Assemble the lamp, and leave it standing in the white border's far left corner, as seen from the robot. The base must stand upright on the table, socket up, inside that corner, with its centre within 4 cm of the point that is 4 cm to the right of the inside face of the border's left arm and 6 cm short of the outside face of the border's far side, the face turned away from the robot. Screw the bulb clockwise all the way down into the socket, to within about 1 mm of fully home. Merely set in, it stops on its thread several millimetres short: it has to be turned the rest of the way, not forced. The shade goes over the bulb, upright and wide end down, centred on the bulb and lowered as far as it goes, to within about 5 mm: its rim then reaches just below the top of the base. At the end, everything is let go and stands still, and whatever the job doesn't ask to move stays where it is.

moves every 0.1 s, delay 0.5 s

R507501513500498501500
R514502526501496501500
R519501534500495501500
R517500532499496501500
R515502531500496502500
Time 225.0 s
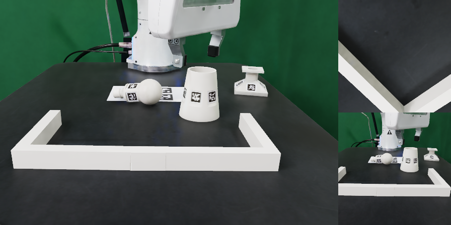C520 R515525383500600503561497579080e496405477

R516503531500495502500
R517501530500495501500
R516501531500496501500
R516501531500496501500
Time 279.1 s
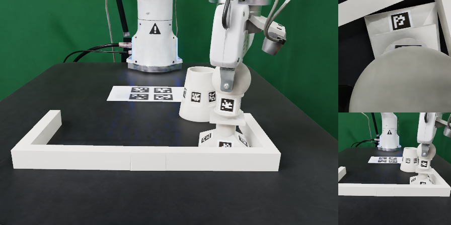C520 R528533377499600501469501405060e520414473

R500500499500500500517
hold
hold
hold
hold
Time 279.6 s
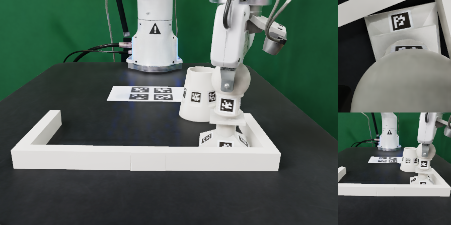C520 R528533377499600501469501405070e520414473

R500485500
R500470500
R499461507500498500500
R497466513500496500500
R495486526500491500500e494482523
R494499533500488500500e494484523
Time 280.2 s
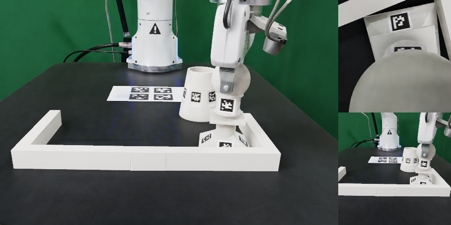C520 R528532377499600501469500405079e520413474

R494505537499488500500
R493503535498487500500
R492503535499487500500
R494506535499488500500
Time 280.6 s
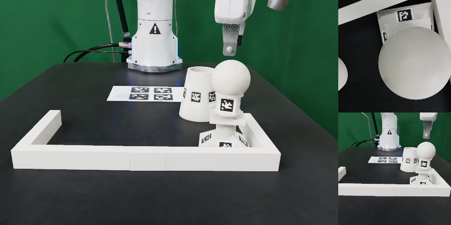C520 R527519380499600501474501403079e516407481

R494509534499488500500
R494508532499488500500
R496504520499493499500
R497503516499495499500
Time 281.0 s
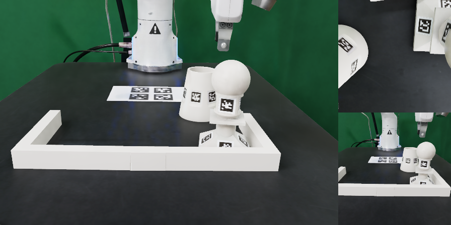C520 R525520395499600501493501400079e512401489

R498504515500494500500
R498504517500494500500
R498502513499495500500
R498501509499496500500
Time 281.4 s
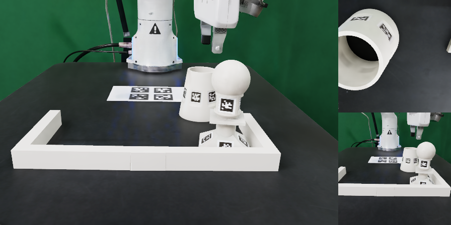C520 R522524408499600500510500401079e506397495

R498502508499497500500
R499501508499497500500
R499501508
R499501508500497500500
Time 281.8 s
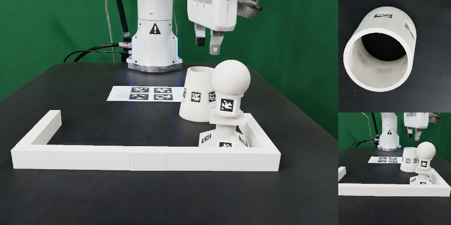C520 R521525414500600500518501402079e504395497

R499501508500497500500
R500500505
R500499503
R500499501
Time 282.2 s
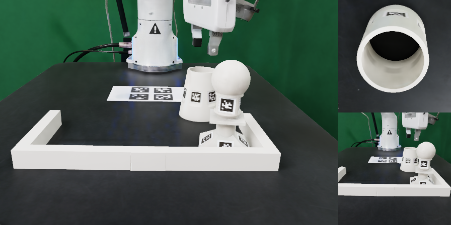C520 R520526417499600500522500403079e503395498

R500500501
R501500501
hold
hold
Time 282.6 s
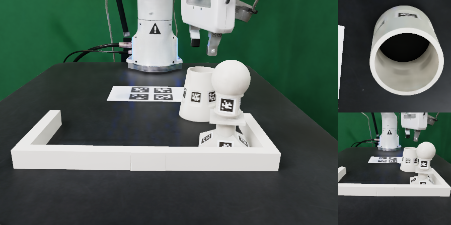C520 R520527419499600500525500403079e502394499

hold
hold
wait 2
R501511500
R501520500
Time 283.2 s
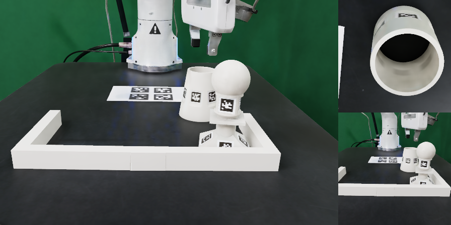C520 R520527419499600500525500403079e502395499

R501525500
R501515499
R501509498
R500509498
R500512499
R501510499
R501507499
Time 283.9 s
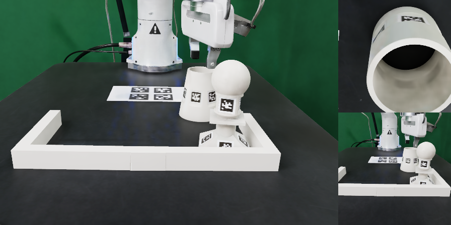C520 R520534420499600500525500403079e507397495

R500507498
R500509498
R501509498
R501505499
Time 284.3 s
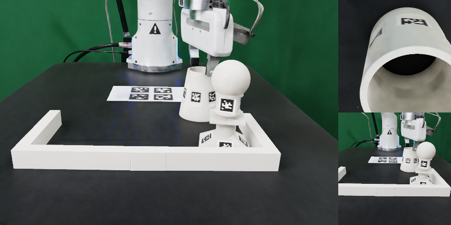C520 R520538420499600500525500403079e510399492

hold
hold
hold
R500500499500500499460
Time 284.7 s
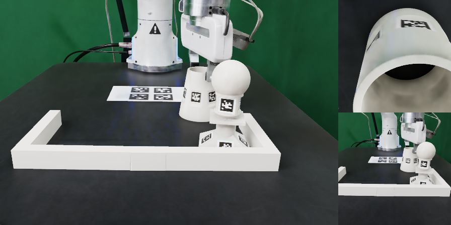C520 R520540420499600500525500403079e512400490

R500500499500500499460
R500500500500500500460
R501501500500500500460
R500501500500500500460
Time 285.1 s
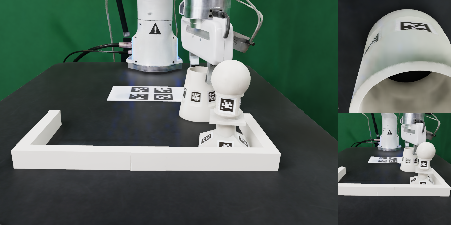C520 R521541420499600500525500403079e512401489

R499500500500500500460
R500486497
R500472495
R502462489
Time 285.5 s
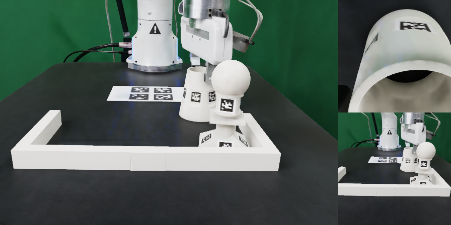C520 R521541419500600500525500403064e512401489

R502465486
R502472481
R504472481
R504470481
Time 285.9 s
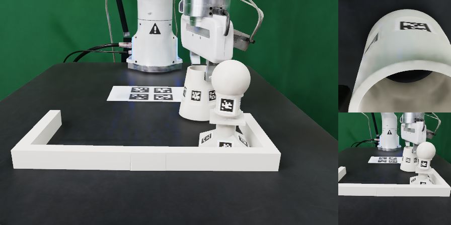C520 R521538418500600499525499403064e511400490

R502469482
R502471482
R503471481
R503470480
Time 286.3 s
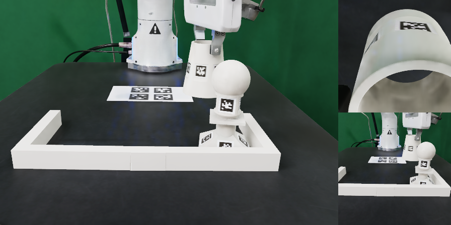C520 R522525412500600499525499403064e504396496

R503470480
R503474478
R503477475
R504488469
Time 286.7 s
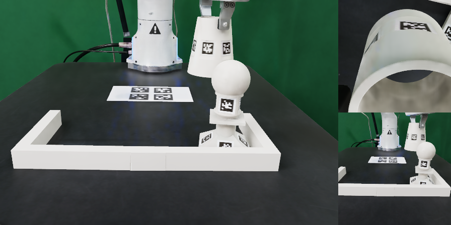C520 R523512403500600499525499403064e502395498

R505496466
R505507467
R505511470
R503522482
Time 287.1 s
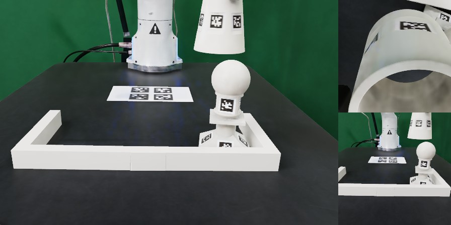C520 R525501394500600499525499403064e502395497

R502528492
R501520498
R501515499
R500513500
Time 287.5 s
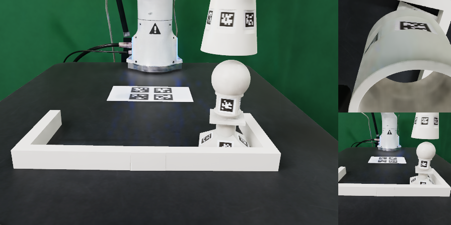C520 R527501381500600499525499403064e510400489

R500519499
R501516499
R501509499
R500506499
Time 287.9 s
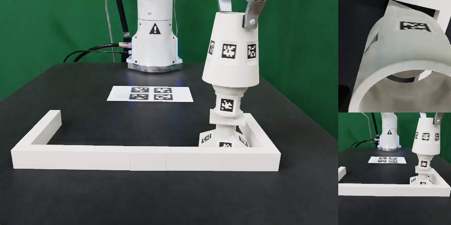C520 R528511377499600500525500403064e515405482

R499507499
R500508500
R501506500
R501505500
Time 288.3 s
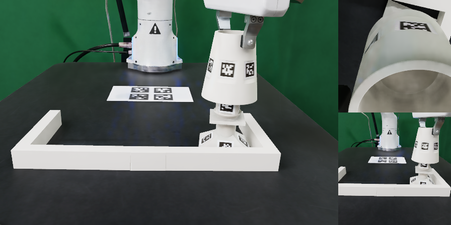C520 R528517377499600500525500403064e517408480

R500506499
R500503499
hold
R501498500
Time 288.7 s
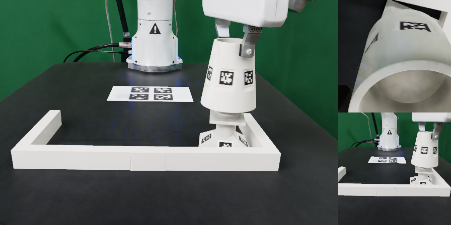C520 R527520377500600500525500403064e518409479

hold
hold
hold
hold
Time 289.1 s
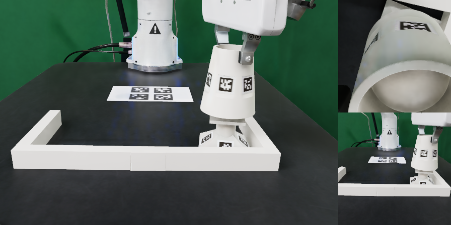C520 R527523377500600500525500403064e518410478

hold
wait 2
R500502500
R500505500
R499507499
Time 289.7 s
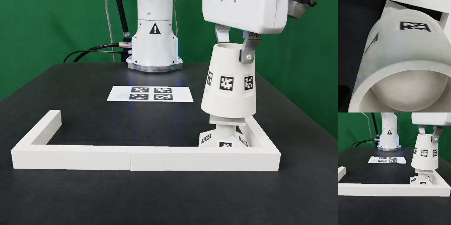C520 R528522377500600500525500403064e518409478

R499508498
R500507498
R501505499
R500504499
R500505498
R500506498
R500506499
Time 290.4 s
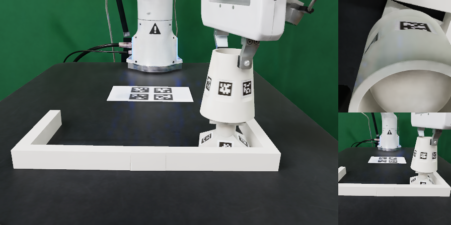C520 R527525378500600500525500403064e518410477

R500505499
R500504499
R500503499
R500503499
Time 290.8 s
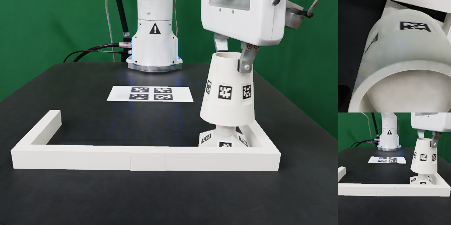C520 R527526378500600500525500403064e519411477

R500503499
R500503499
R500500500
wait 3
R500500500500500500517
R500500500500500500517
R500500500500500500514
hold
hold
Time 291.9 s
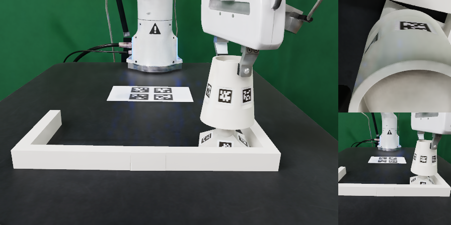C520 R528527378500600500525500403064e519411476

hold
R500482500
R500464500
R499452501
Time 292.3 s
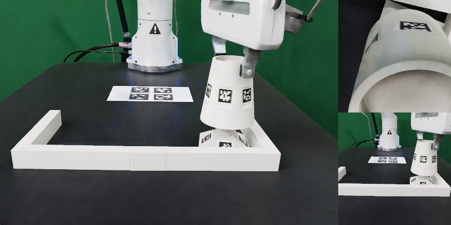C520 R528527378500600500525500403079e519411477

R498456502
R499480501
R500496501
R500504500
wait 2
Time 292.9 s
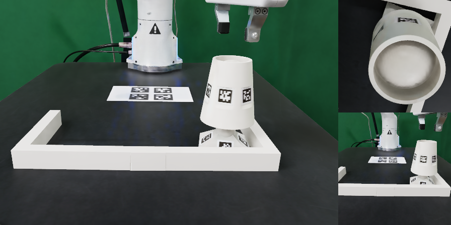C520 R528513377501600499525499403079e515406481

hold
hold
hold
hold
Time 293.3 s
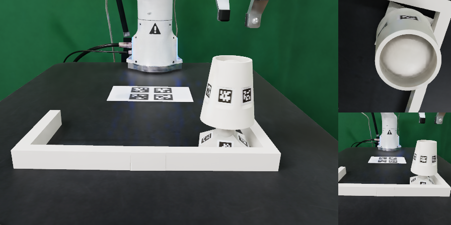C520 R528510378500600500525500403079e514405483

hold
hold
hold
hold
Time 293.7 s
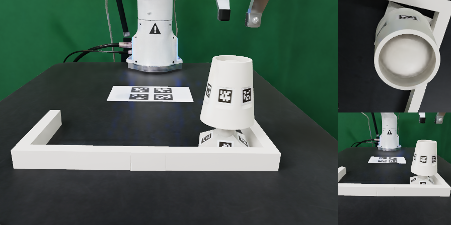C520 R528510378500600500525500403079e514405483

hold
hold
hold
hold
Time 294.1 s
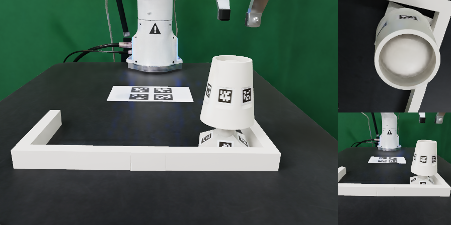C520 R528510378500600500525500403079e514405483

hold
